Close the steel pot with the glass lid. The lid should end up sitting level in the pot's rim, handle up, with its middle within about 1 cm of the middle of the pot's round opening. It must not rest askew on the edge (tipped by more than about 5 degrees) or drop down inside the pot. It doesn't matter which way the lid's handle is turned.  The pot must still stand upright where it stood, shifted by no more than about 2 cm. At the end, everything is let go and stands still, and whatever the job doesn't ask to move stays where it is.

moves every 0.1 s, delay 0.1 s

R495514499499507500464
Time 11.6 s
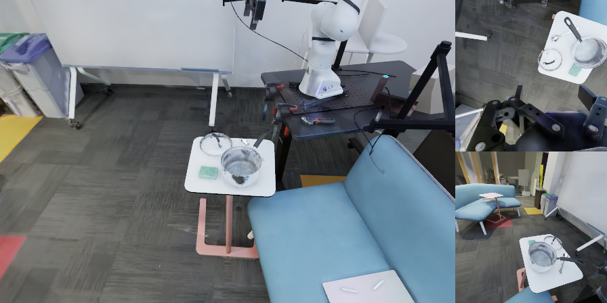C546 R522577485483598514519517403086e638510534

R491528498497514499464
R486541497497517499467
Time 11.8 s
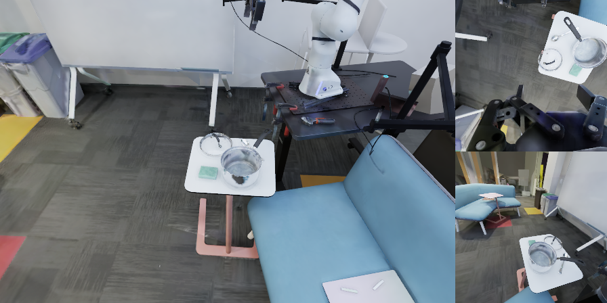C546 R522578485483598514516517403078e637510533

R483548496497517499477
R483550495496516499486
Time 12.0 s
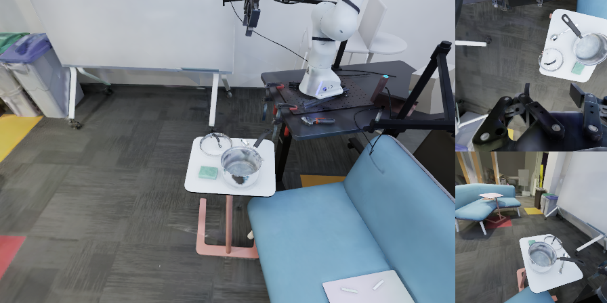C546 R520584484485598514508516402060e634509532

R487539495497513500495
R487537495497513500500
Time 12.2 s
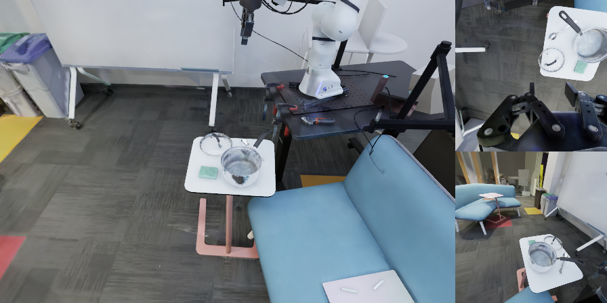C546 R518589484486598514503515401050e631509531

R487538495497514500500
R485542495497515500500
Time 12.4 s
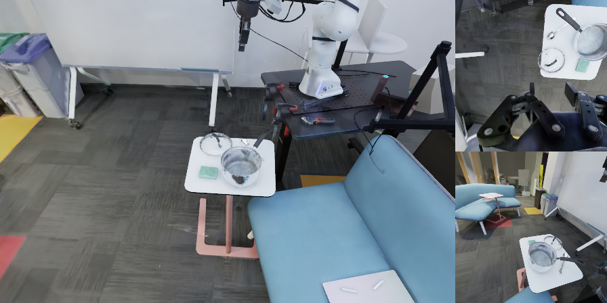C546 R516597483488598513495513401050e627508530

R488535496497512500500
R487537497498512500500
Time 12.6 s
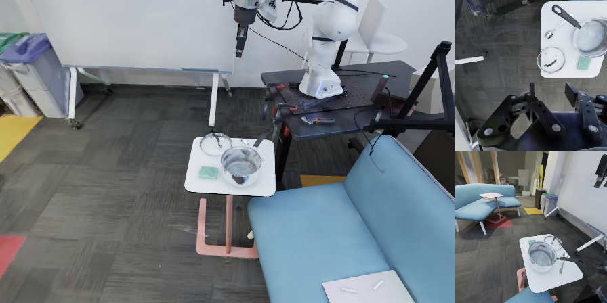C546 R514603482489599513489511401050e623508529

R486538497498513500500
R484543497498514500500
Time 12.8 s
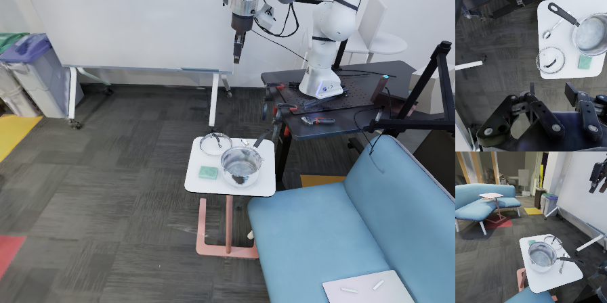C546 R512608482490599512483510402050e619507528

R486535498499511501500
R485537499499512501500
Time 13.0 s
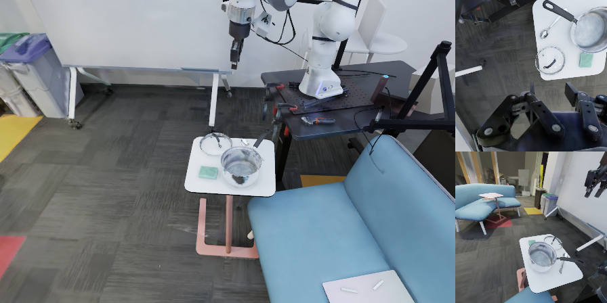C546 R511614481492599511477509403050e615507527

R484539498499513501500
R483543498499514501500
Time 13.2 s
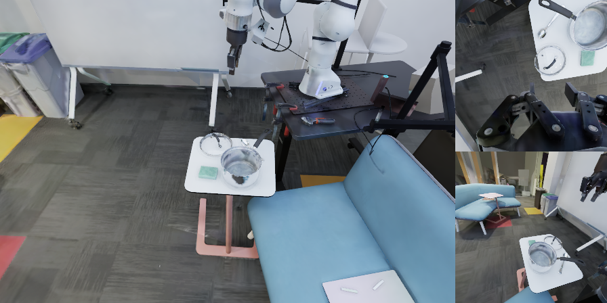C546 R509619481492599510472508404050e610508526

R486536498499511500500
R486538498499512500500
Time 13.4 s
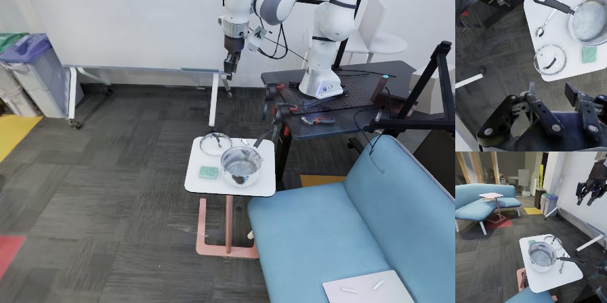C546 R507625480493599510465507406050e605508526

R484538497498513500500
R481542496498514501500
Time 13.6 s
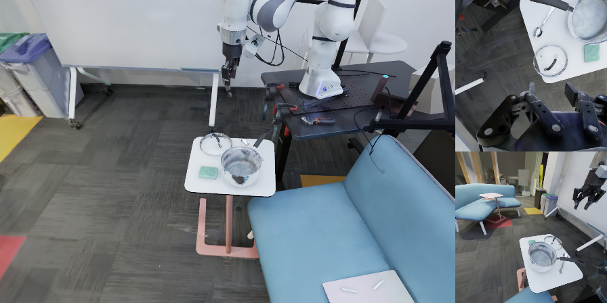C546 R506631480494599509460506408050e600509525

R483534496499511500500
R482536496498512500500
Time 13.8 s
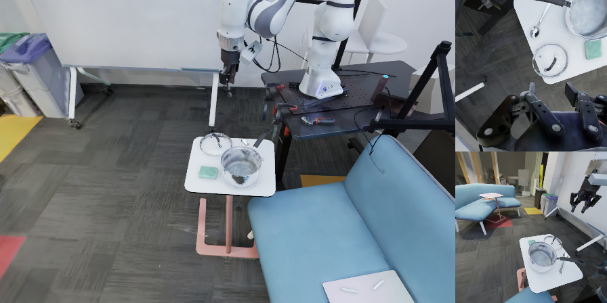C546 R504637480495599509455505411050e595510525

R480538495498513500500
R478542496498514500500
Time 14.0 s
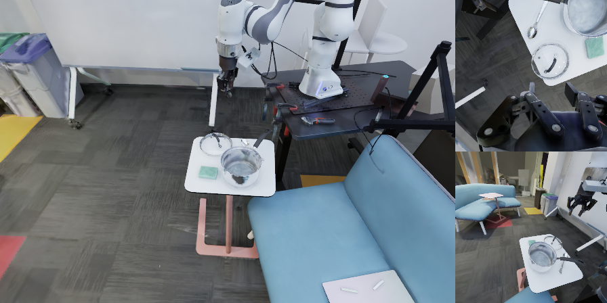C546 R503643479495600508450504414050e589512525

R481535497499511500500
R481537496498512500500
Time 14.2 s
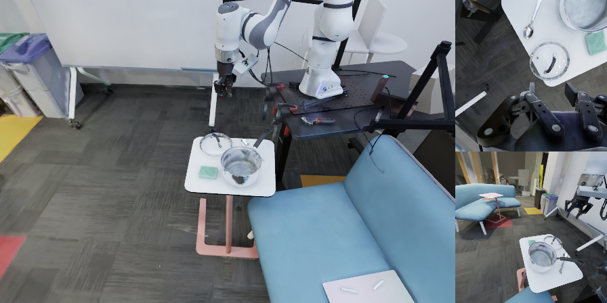C546 R501648479496600507444504417050e584514525

R481539495498513500500
R480543494498514500500
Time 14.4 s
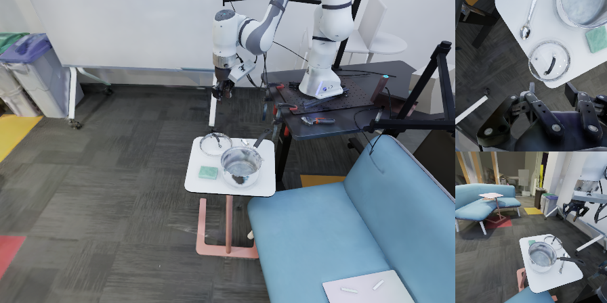C546 R499654478497600506440503420050e579516525

R483536495499511500500
R483539495499511500500
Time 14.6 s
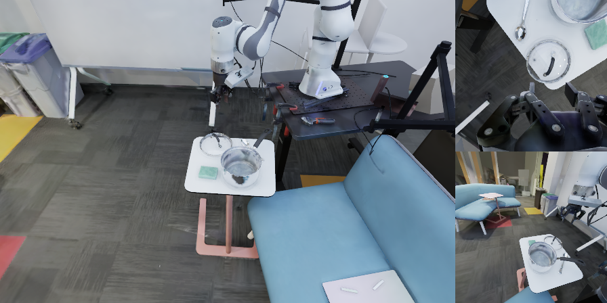C546 R497660478498600505435502424050e574519524

R483541495499512501500
R482545495499514501500
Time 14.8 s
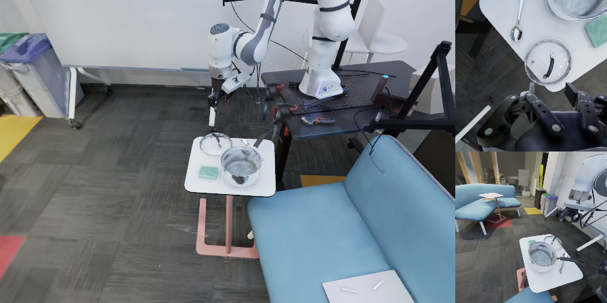C546 R495665477499600504431502428050e569522523

R484538496499511501500
R485539496499512500500
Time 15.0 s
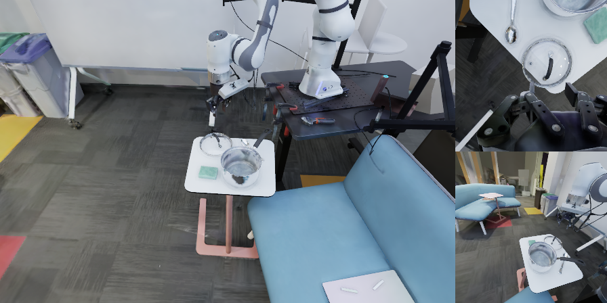C546 R494671477499600503426501433050e565526522

R485538496499512500500
R486537497499511501500
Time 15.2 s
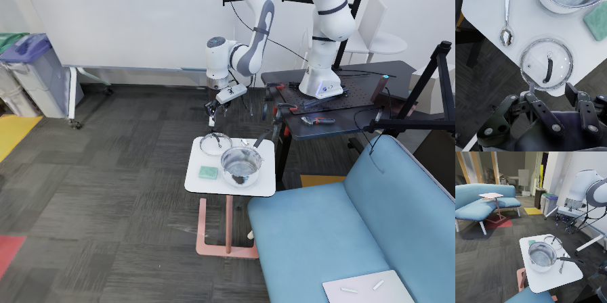C546 R493677477500600502423501437050e561529521

R487534497500510501500
R489528497500508501500
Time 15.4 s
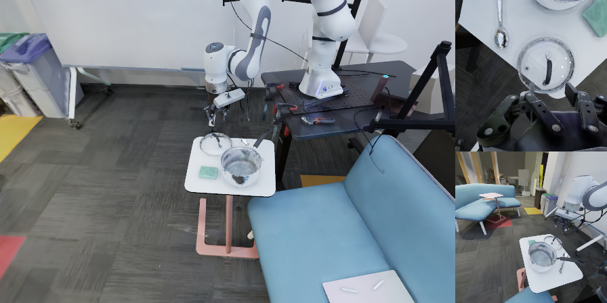C546 R492681476500600501420500440050e558532521

R491523497500506501500
R492518498500504501500
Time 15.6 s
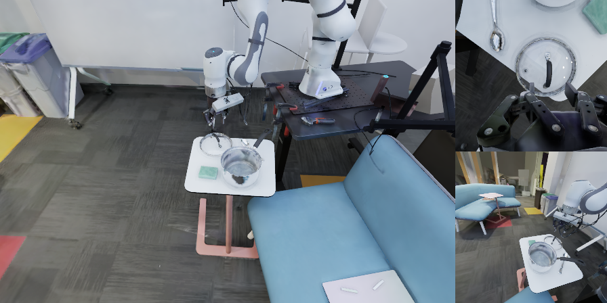C546 R491686476500600500417500444050e555536519

R493515499501503501500
R493512499
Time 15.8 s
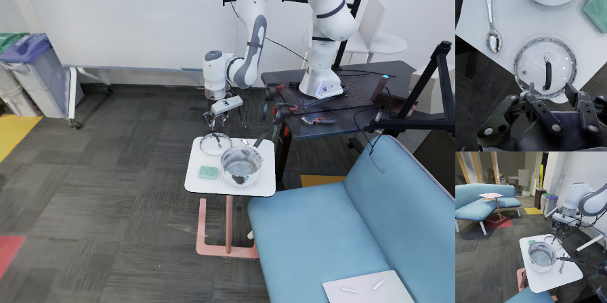C546 R490689476500600500416500445050e554538519

R494511499
R494511499
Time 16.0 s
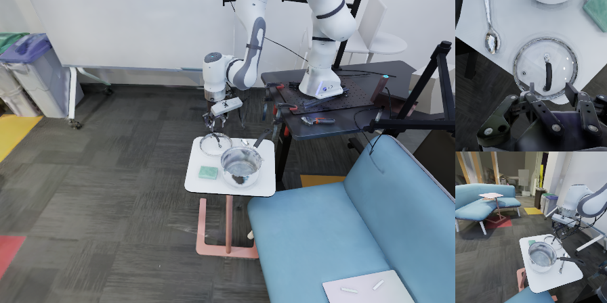C546 R490691476500600500416500446050e553539518

R494512500501502501500
R494510500
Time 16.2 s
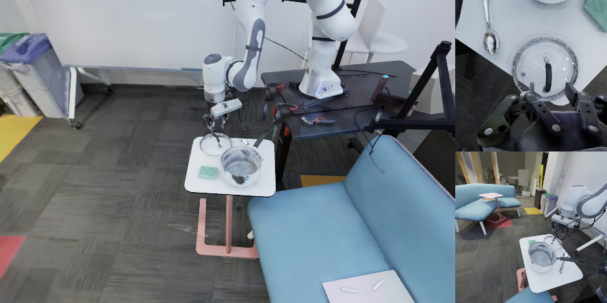C546 R490692475500600500416500446050e552540518

R495507500
R495504500
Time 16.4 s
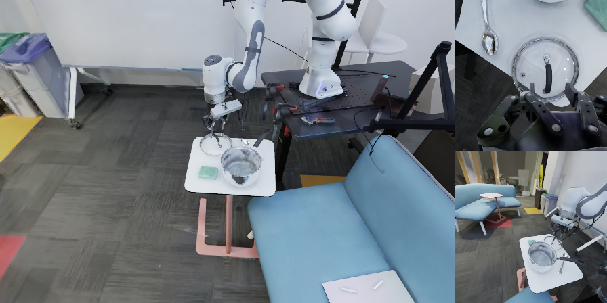C546 R490693475501600500416500446050e551541517

R496502500
R496501500
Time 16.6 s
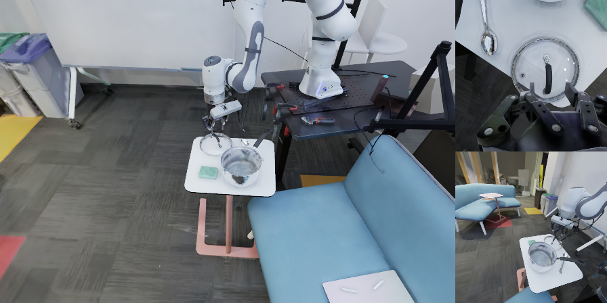C546 R490694475501600500415500447050e551541517

R496501501
R497501501
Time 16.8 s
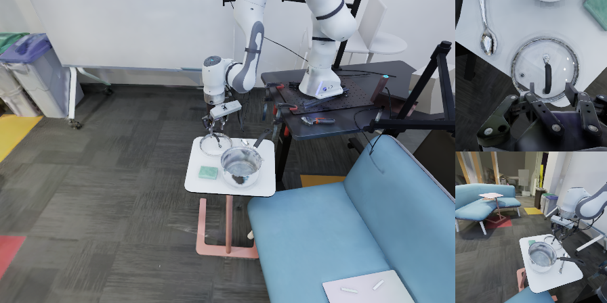C546 R489694475500600500415500447050e551541517

R498501501
hold
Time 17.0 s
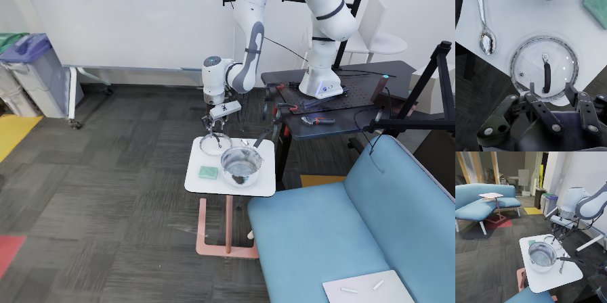C546 R489694475500600500415500447050e551541517

hold
hold
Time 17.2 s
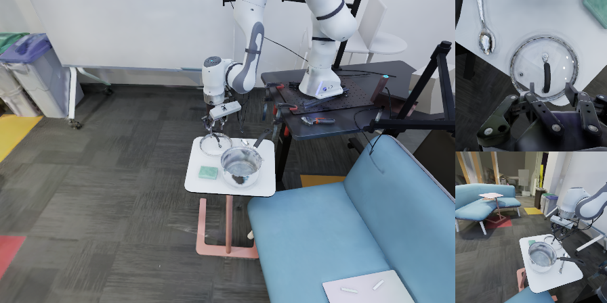C546 R489694475500600501415500447050e551541517

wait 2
R500503500
R499506500
R499509500
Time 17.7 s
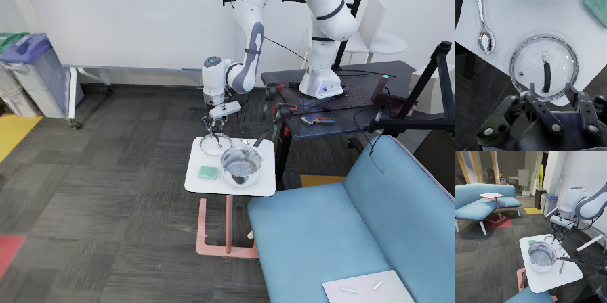C546 R489694476499600501415500447050e551542516

R499510500
R499511500
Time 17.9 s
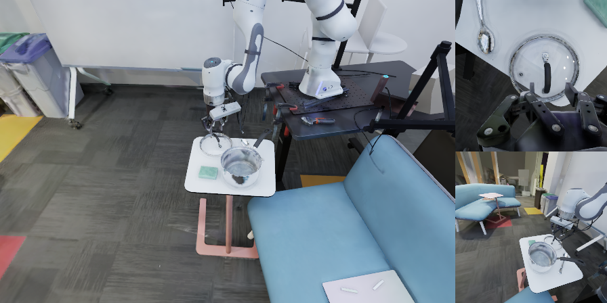C546 R489695476500600501415500447050e551542516

R499511500
R499510500
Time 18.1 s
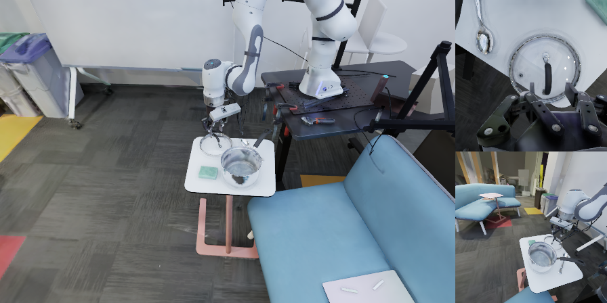C546 R489697476500600501415500447050e550544516

R499510500
R499510500
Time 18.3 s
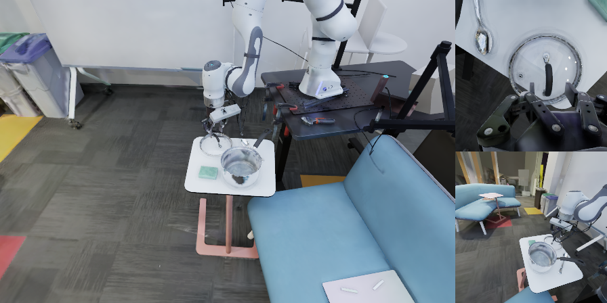C546 R489698476500600501415500447050e549544516

R498510500
R498510500
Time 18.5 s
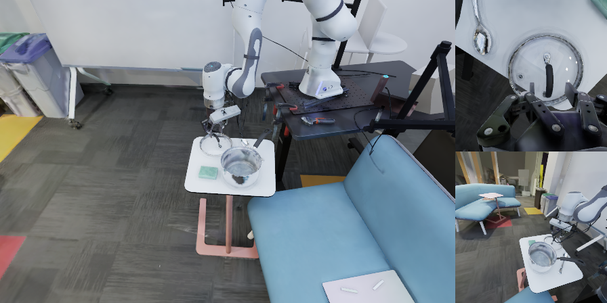C546 R489700476500600501415500447050e549546515

R498508499
R499508499
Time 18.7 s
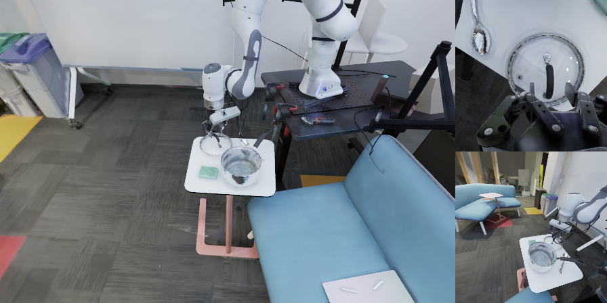C546 R488701476500600501415500447050e548547515

R499509499
R499509500500499500500
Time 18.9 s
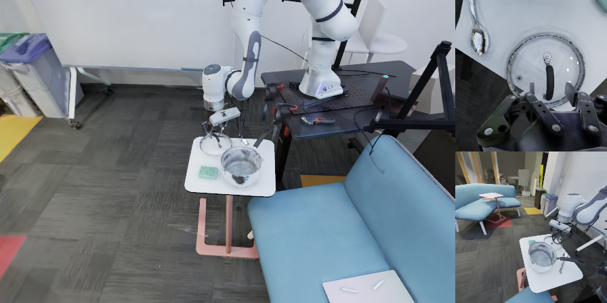C546 R488703476500600501415500447050e548548515

R499510500
R499510500
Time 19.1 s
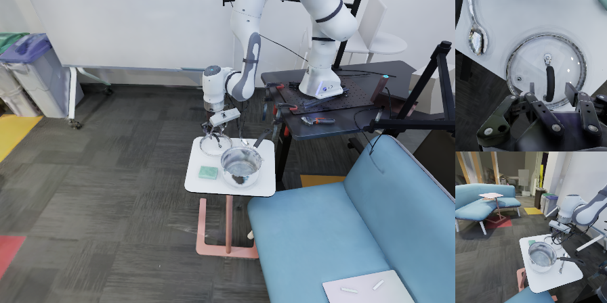C546 R488704476500600501415500447050e547548515

R499507500
R499504500
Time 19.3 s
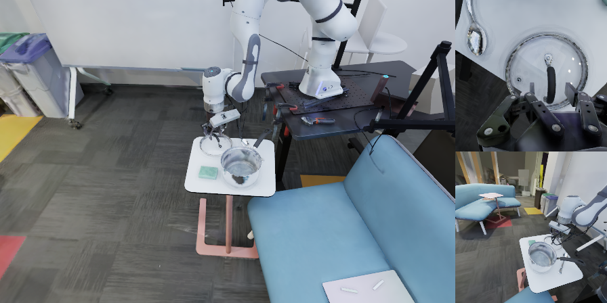C546 R488705476500600501415500447050e547550514

R499502500
hold
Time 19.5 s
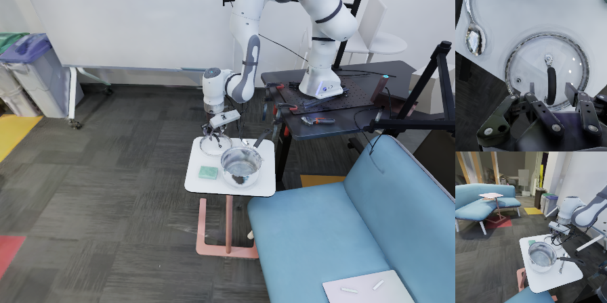C546 R488706476500600501415500447050e546550514

hold
hold
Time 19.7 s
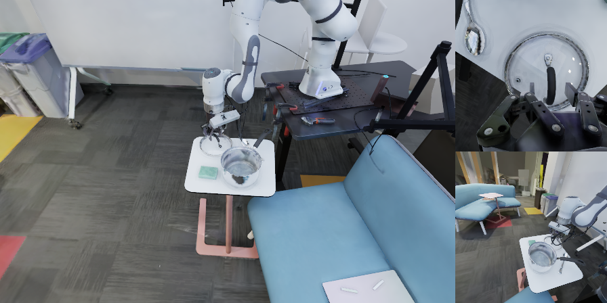C546 R488706476500600501415500447050e546550514

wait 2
R500500500500500500460
R500500500500500500460
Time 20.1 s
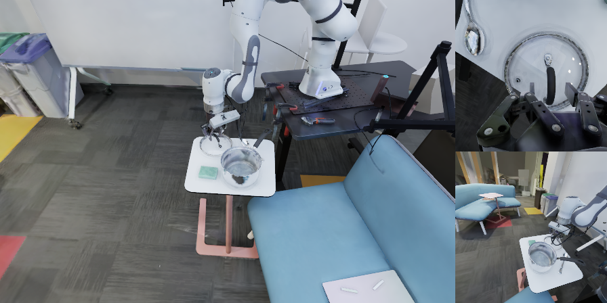C546 R488706476500600501415500447048e546550514

R500500500500500500460
R500500500500500500463
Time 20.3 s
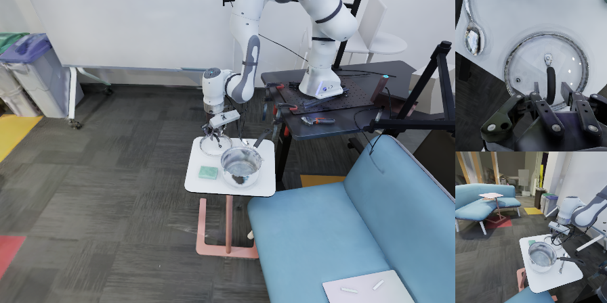C546 R488706476500600501415500447037e546550514

R500500500500500500472
R500500500500500500481
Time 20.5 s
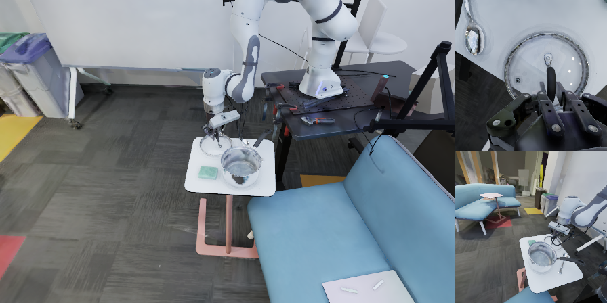C546 R488706476499600501415500447016e546550514

R500500500500500500487
R500500500500500500487
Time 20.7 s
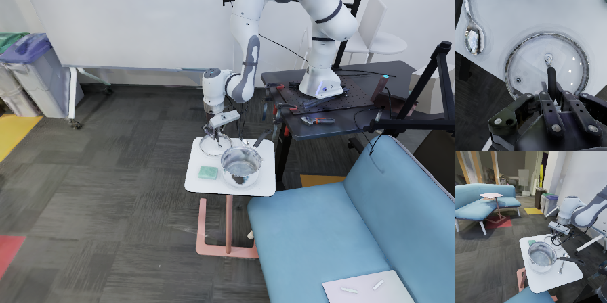C546 R488706476499600501415500447013e546550514

R500500500500500500487
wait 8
R500493500
R500486500
R501470499
R502454498
R507435492
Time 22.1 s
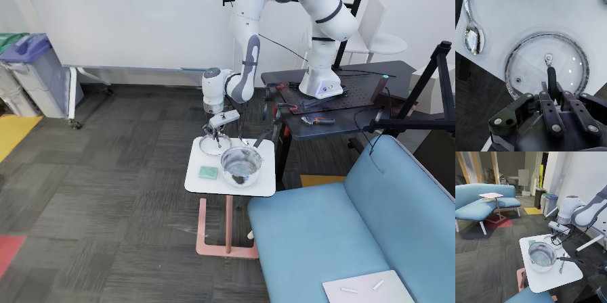C546 R487705476499600501415499447013e547550514

R515422488
R524416482
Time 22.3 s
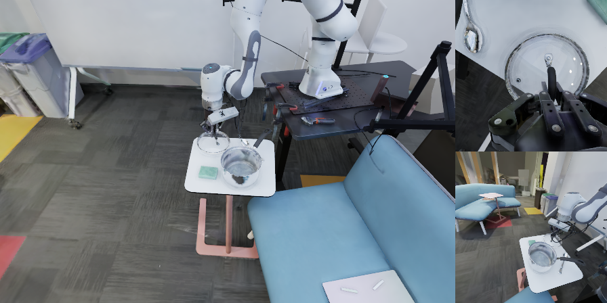C546 R485698474497600500415498447013e549546514

R525434489
R528437488
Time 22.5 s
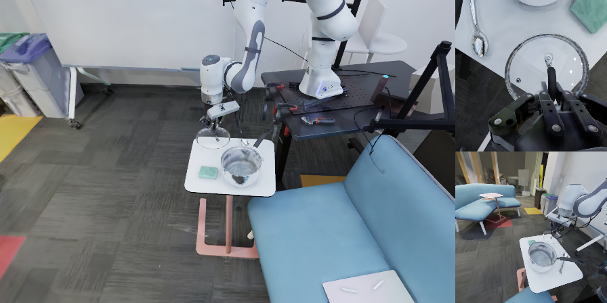C546 R486688470497600500416498447013e553539515

R532454483
R535465475
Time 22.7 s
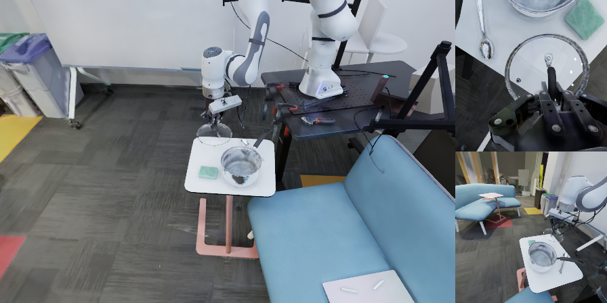C546 R488680467497600500416498446013e558534515

R537473470
R538481466
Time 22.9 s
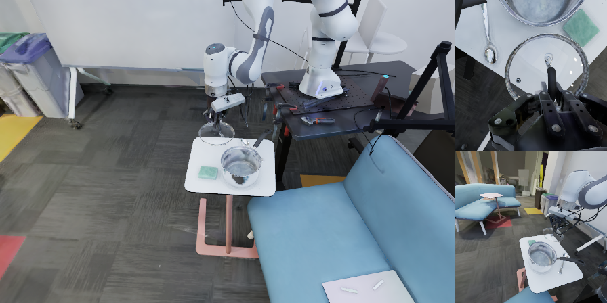C546 R492677463498600500416498445013e560532514

R537486466501502498490
R535489466501502498490
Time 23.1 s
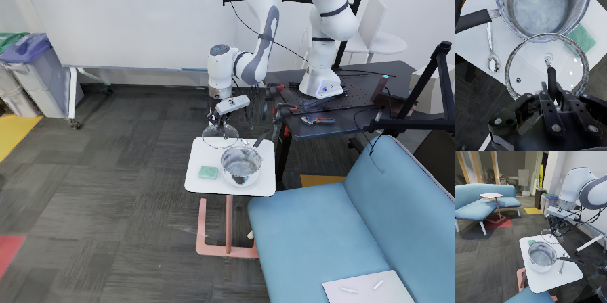C546 R496676457498600500417498445013e562531512

R533490468501503498490
R529491471501503498490
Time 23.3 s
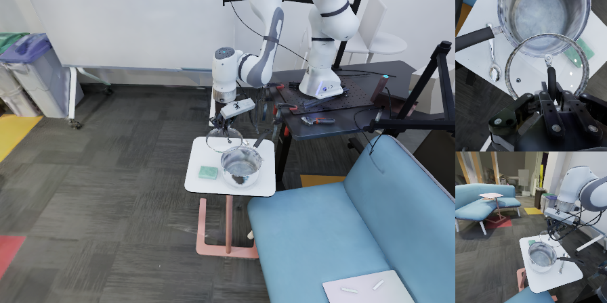C546 R501676451498600500417498444013e564531509

R525491475501503498490
R520491479501503499490
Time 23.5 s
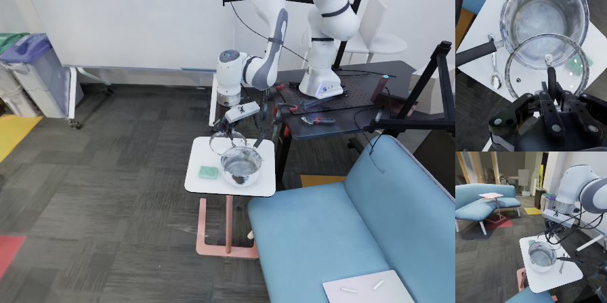C546 R504676447498600500417498444013e565531507

R516492484501503499490
R512492487501503499490
